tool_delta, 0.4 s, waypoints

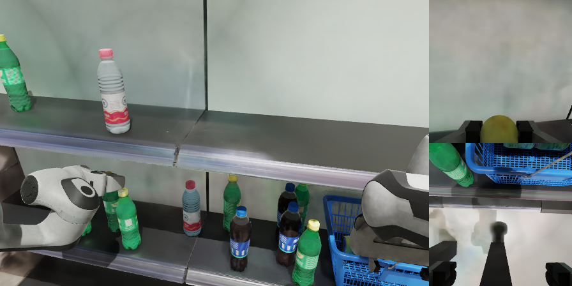R 361 467 376, 0 100 -1, 98 0 -21, 78. L -358 519 790, 30 42 86, 95 -1 -33, 30. Camera 774, 0 45 89, 100 0 0

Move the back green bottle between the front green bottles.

L468479468498501501470
